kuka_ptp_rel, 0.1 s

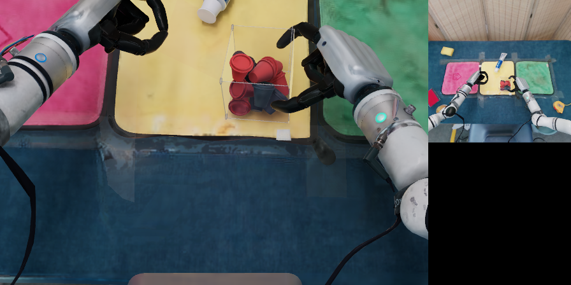R joints 41 -99 19 -81 -47 51 -9, 456 -88 71, 13 86 -49, 99 -12 4, 82, tips -13 81 140, -19 148 150, -26 80 94, -40 82 78, -56 82 70. L joints -36 -97 -41 -78 57 23 -2, 483 59 135, -2 -96 -29, 100 -3 1, 0, tips 8 101 110, 29 105 138, 28 79 83, 42 83 73, 66 79 80. Camera -7 1 851, 43 0 -90, 0 -100 0

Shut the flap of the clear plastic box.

R: GRIP(66.5)
L: PTP_REL {A1 -5.99, A2 3.82, A3 3.46, A4 -5.89, A5 -11.63, A6 7.27, A7 6.82}
